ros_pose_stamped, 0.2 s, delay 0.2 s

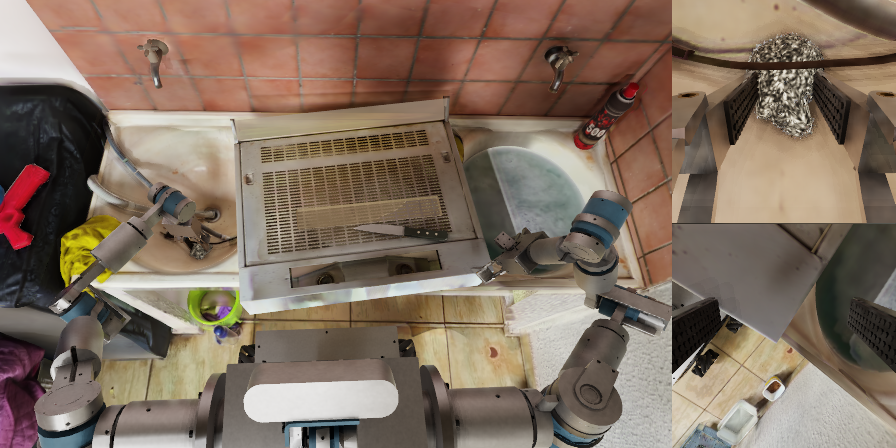R 341 -400 172, 28 4 -96, 62 -77 15, 92. L 511 402 -158, -3 1 -100, -14 -99 0, 43. Camera 33 -8 1133, 39 -3 -92, -4 -100 1
right_pose: {position: {x: 0.3414, y: -0.3999, z: 0.1715}, orientation: {x: 0.931, y: 0.336, z: 0.138, w: 0.030}}
right_gripper: {position: 0.0924}
left_pose: {position: {x: 0.5111, y: 0.4023, z: -0.1576}, orientation: {x: -0.997, y: 0.072, z: 0.018, w: 0.003}}
left_gripper: {position: 0.0429}

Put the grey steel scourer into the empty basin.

right_pose: {position: {x: 0.3406, y: -0.4034, z: 0.1716}, orientation: {x: 0.931, y: 0.336, z: 0.138, w: 0.030}}
left_pose: {position: {x: 0.5089, y: 0.4014, z: -0.1592}, orientation: {x: -0.997, y: 0.072, z: 0.017, w: 0.002}}
left_gripper: {position: 0.0764}
